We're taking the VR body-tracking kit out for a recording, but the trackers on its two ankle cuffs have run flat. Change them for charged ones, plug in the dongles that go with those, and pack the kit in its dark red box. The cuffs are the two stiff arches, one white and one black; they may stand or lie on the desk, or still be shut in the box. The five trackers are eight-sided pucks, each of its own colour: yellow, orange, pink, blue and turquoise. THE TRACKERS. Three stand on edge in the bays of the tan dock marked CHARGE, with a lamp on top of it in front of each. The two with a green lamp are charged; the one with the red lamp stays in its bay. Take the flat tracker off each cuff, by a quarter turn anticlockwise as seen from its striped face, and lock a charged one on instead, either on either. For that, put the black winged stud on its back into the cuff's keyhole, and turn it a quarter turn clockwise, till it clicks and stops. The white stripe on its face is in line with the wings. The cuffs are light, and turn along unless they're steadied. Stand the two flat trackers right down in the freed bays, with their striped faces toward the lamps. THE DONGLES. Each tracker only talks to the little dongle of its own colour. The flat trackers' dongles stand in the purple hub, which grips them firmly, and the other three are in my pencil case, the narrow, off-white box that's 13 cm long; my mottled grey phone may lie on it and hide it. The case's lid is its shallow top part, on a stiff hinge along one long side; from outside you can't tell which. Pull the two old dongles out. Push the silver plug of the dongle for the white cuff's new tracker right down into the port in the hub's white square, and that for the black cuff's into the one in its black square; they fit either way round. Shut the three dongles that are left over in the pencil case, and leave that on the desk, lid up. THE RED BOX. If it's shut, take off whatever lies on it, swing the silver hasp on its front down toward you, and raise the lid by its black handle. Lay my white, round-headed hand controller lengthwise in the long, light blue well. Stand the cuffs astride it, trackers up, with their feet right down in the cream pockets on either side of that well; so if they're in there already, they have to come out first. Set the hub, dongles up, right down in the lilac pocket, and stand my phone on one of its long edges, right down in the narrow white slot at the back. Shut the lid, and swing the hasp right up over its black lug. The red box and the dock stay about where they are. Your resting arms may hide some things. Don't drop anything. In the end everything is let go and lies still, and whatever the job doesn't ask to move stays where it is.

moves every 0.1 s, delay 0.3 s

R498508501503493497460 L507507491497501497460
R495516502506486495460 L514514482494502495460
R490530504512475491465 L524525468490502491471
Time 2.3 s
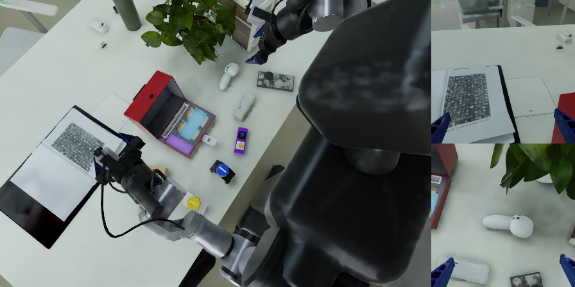C574 R534670380444581518528498596104e631631364 L422672294427527563565496576104e527668214

R487540505516466487484 L532533458487503488490e502490448
R487545504516463486494 L534535454486504488500e500485443
R487545506517462486500 L537537455485505488500
R488546506517463486500 L537537455485504487500
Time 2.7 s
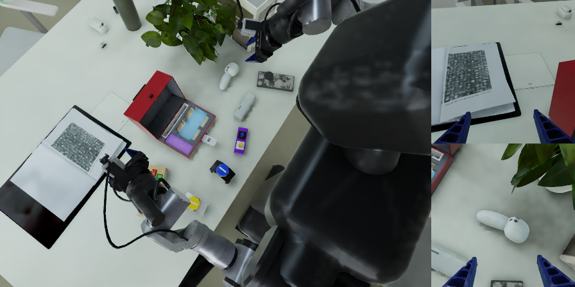C574 R531679381448584514498483598058e628630366 L429680284433541561566497575063e529667207

R486546506517463486500 L535536453485504488500
R487542504515467487500 L533533455486504488500
R488537504514470488500 L533533456486504488500
R492525503509479492500 L524525467490503491500
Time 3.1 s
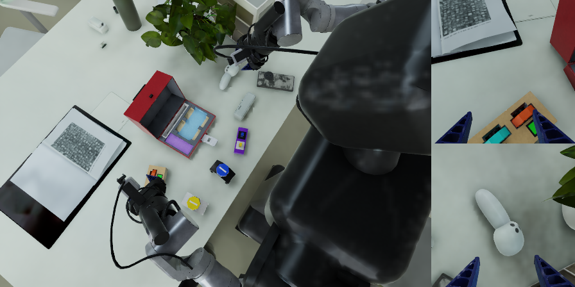C574 R525700384461591510435464567055e616630371 L447698264449567553572500570061e531661188

R495515501505488496500e487493507 L518518476493502493500
R497506501503495498500e493491506 L509509488496501497500
R500502501 L502503495
hold
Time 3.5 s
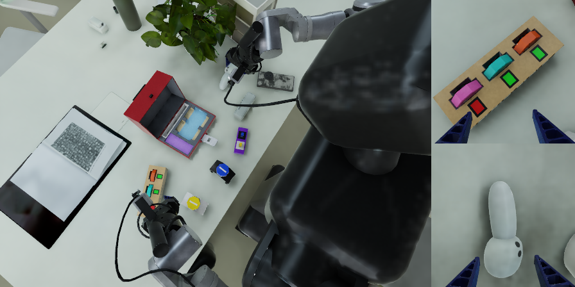C574 R522711385468594512415465539055e608632372 L457707251460580545574499567061e533656180

hold
hold
L496500503497508499469
L492499507495517498469
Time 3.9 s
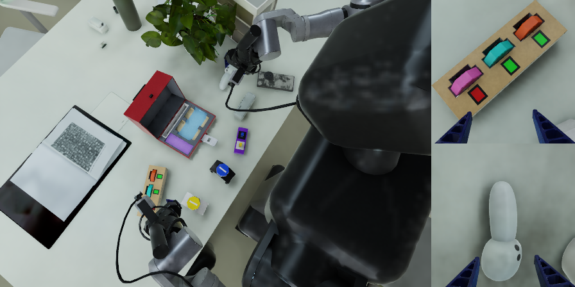C574 R521712386469594513413466536055e606630374 L458709249462582543575500566061e532655179

L482497512491529498482
L477497515488539497500
L472495516488539498500
L474496514488536497500
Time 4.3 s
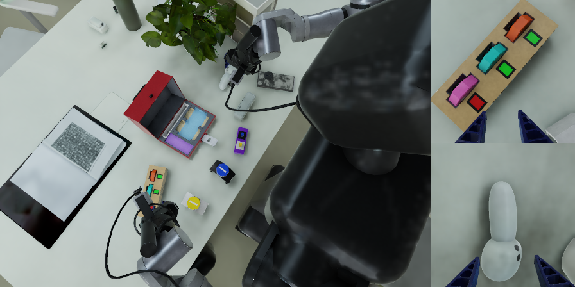C574 R521712385469594513413466536055e606631374 L456709252477586545590501544031e518651180

L481498511491527498500
L485498508495517499500
L495500503497508498500
L498499501
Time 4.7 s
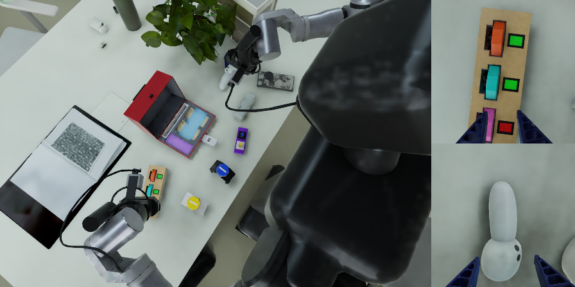C574 R521712385469594513413466536055e606631374 L446707258501593536600502493031e494643188

hold
hold
hold
L501509502
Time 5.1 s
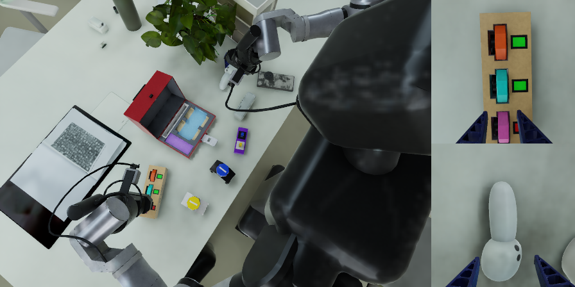C574 R521712385469594513413466536055e606631374 L445707258505594534599500486031e489642193

L501517505
L502523509
L501524510
L501520508
L500514505e498499502
L500507503500500501470e496495498
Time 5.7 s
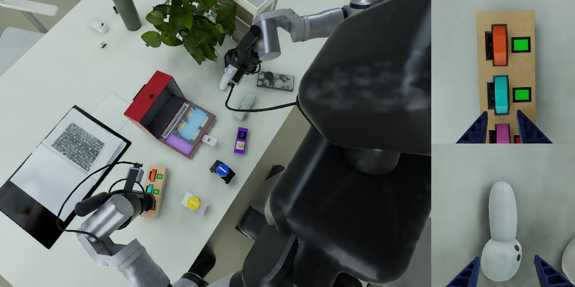C574 R521712385469594513413466536055e606631374 L445714261505594534599499486031e489643195

L499502500500500501470
L500500502500501500484
L500500501500500500488
L500500501500500500488
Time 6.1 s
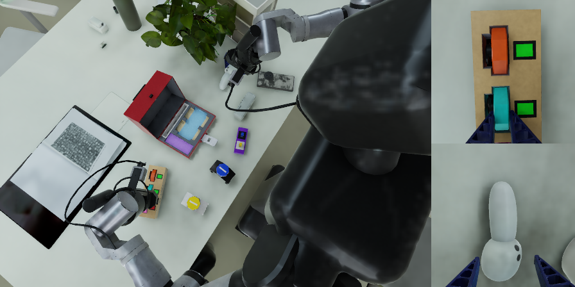C574 R521712385469594513413466536055e606631374 L446719262505594533599500486015e489644196

L500500501501500500488
hold
R498504500 L500491501
R496508500 L500482501
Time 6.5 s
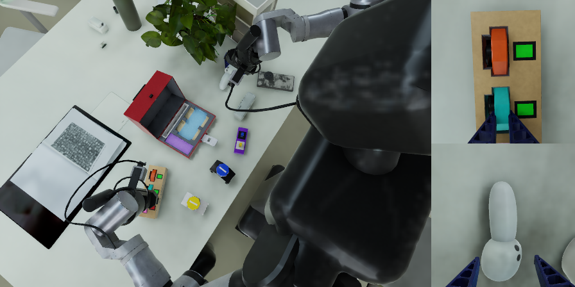C574 R521712385469594513413466536055e606631374 L446719262505594533599500485014e489643196

R496509500 L500475499499500500490
R496508500e494492505 L500473498498499500490
R498504500e495487507 L505471480489492499490
R501500502 L510470462479485498490
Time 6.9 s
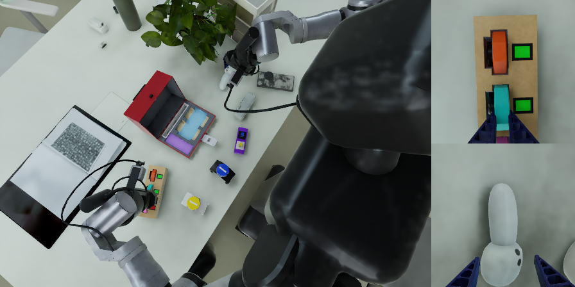C574 R520714385469594513413466536055e605631373 L446715262505594534599499486014e488642195

L513483453473482497490
L515496449471480496490e485481505
Re498490505 L516511446470479496490e488486508
Re498488506 L514520444469479496490
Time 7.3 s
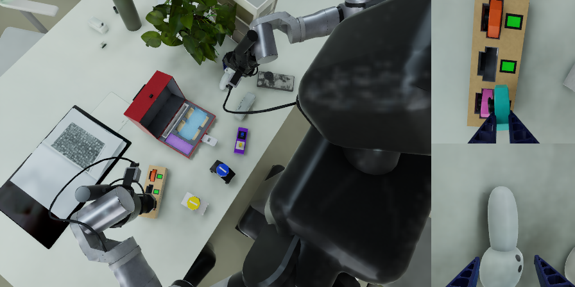C574 R520716385469594513413466536055e603629375 L450703249505600508599494508014e484636194

L513531454475483495490
L510536464481486496490
L507529478489492498490e497502513
L503520492495497499490e495495508
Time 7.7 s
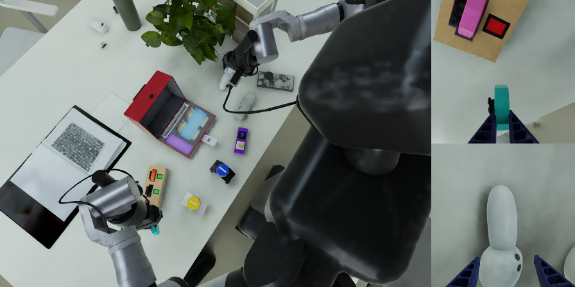C574 R519715386469594513413466536055e603627376 L456710230514596474593497537014e481634198

Re498491504 L497508497
Re498492504 L499502499
hold
hold
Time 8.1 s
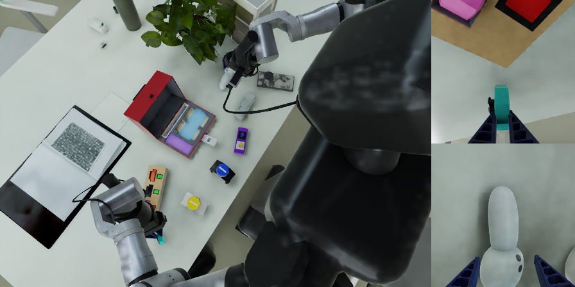C574 R520716385469594513413466536055e603627376 L458720222520591463589500546014e480635203

hold
hold
hold
L501502500
L501504499
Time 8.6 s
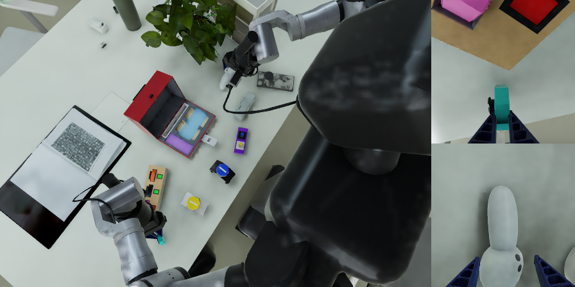C574 R520716386469594513413466536055e602625377 L458720222520590462589500546014e480635204

L500505499501500500490
L500505498e496492498
L500502498e495492499
L499500498
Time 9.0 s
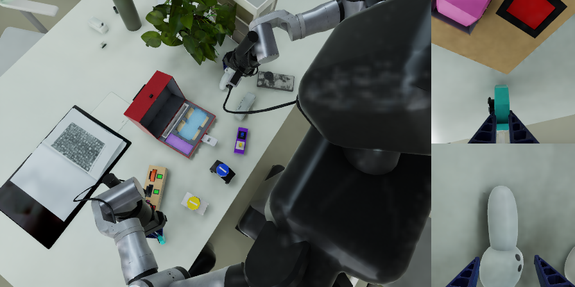C574 R520715386469594513413466536055e602625377 L458721222520591463589499546014e480635204

hold
hold
L499500499500500501518
L499500499500500501518
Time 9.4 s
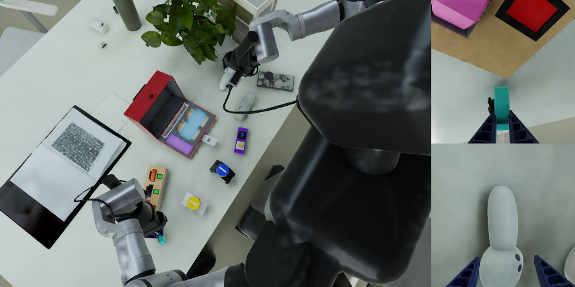C574 R520715386469594513413466536055e602625377 L458722222520591463589499546014e479634204

L500500499500500500513
hold
hold
hold
R498509501 L499493503
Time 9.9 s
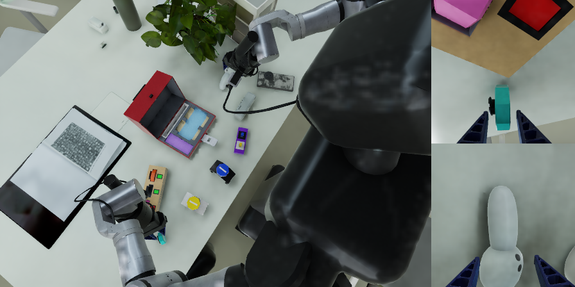C574 R520715386469594513413466536055e602625377 L458722222519591463589500546030e479633203

R497518502500499501500 L497487506
R496523502 L496485507
R497524503 L497487506
R497520502e488505499 L499492504e492486503
R497516502e488500500 L499497502e492486502
R498508502500500499460 L498499499
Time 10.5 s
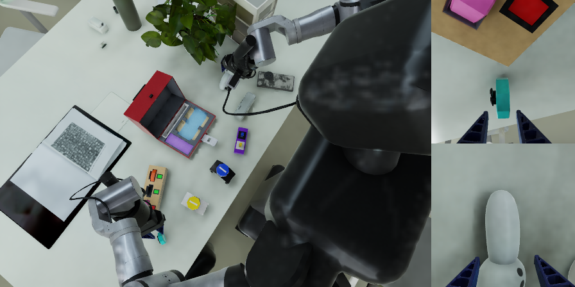C574 R518722386467594513413465535055e600628376 L457718223520591463589500546030e478632204

R499503500500500499460
R499501500500500500460
R500501500500500500466
R500501500500500500466
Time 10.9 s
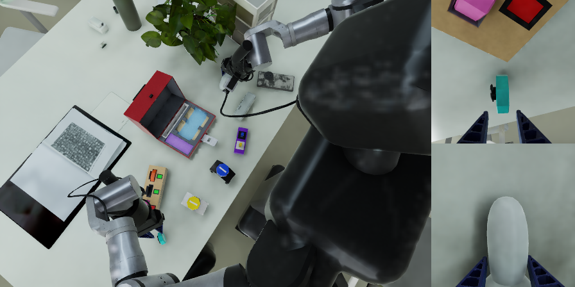C574 R517727387468594513413466535035e597629375 L457716224520591463589500546030e476628204

R500501500500500500466
hold
R503492498
R506484496
R507477482
R508475468500499500490
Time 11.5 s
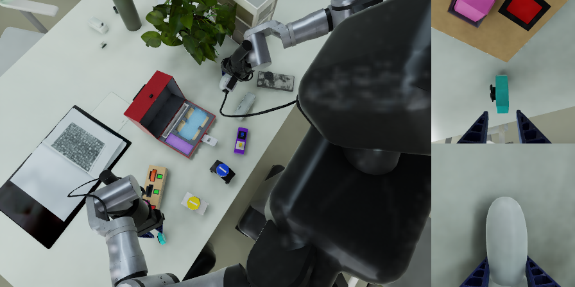C574 R517727387468594513413466535035e597629375 L457716224520591463589500546030e476628204

R506475452499497500490
R505474446500497501490
R494478442500496501490
R485482441499496500490
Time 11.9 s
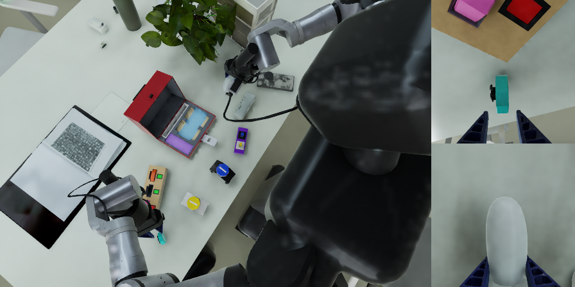C574 R520718378469594513413466535035e600626377 L457716224520591463589500546030e476628204

R472486443499496501490
R466490447500496501490
R460495453500497500490
R455499459500497500490
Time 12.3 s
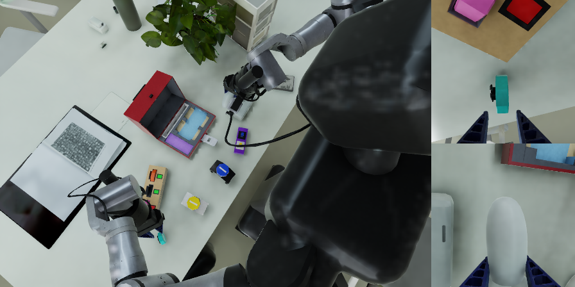C574 R517710355468594511411466532035e594630374 L457716224520591463589500546030e476628204

R449506471
R446513480501498501490
R449516489
R455517493501499500490
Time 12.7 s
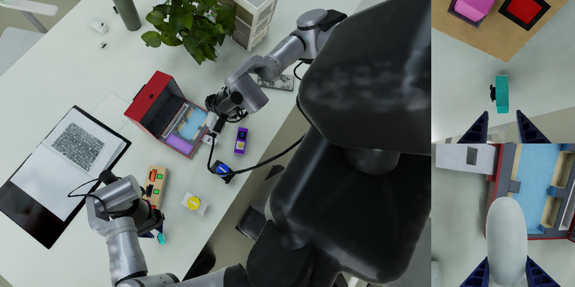C574 R501709335468594509410466528035e574638365 L457716224520591463589500546030e476628204

R474517499
R491516502
R499510502
R500503500
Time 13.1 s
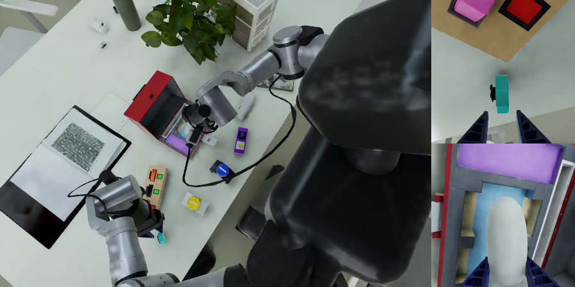C574 R481716329466594509410465525035e559641354 L457716224520591463589500546030e476628204

hold
hold
R501502499498500499490
R502505499496500499490
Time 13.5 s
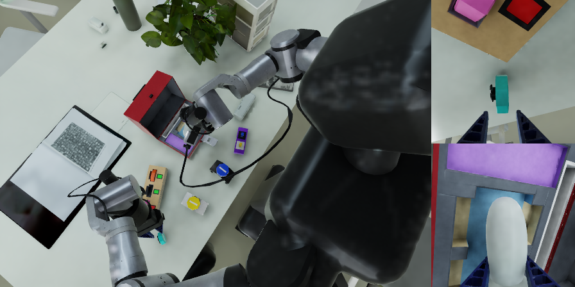C574 R480719329467594510410465526035e558641352 L457716224520591463589500546030e476628204

R502506500497500499490
R503508502
R501508501
R501508500
R501506499
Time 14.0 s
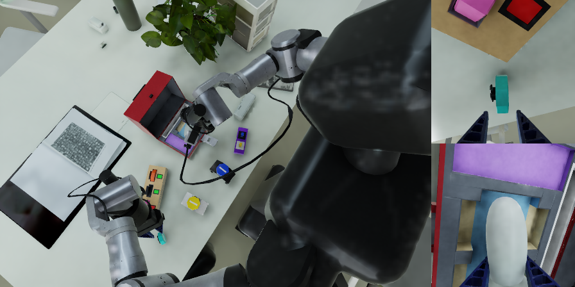C574 R481721329468595506409468527035e559642352 L457716224520591463589500546030e476628204

R501505500
R500503500
hold
hold
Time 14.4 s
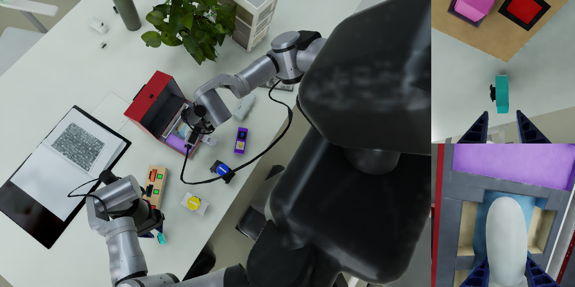C574 R481723329468595506409468527035e559643351 L457716224520591463589500546030e476628204

hold
R500500499499500500514
R500500499499500500511
R500500500499500500508
hold
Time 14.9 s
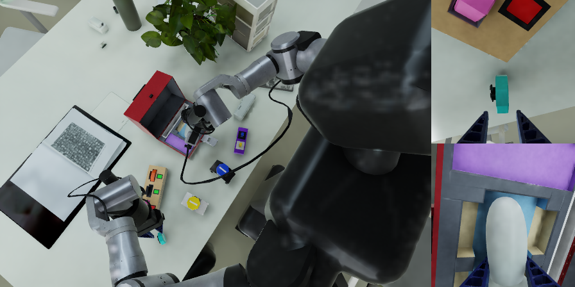C574 R481724329468595506409468527035e559643351 L457716224520591463589500546030e476628204

hold
hold
hold
R505489500
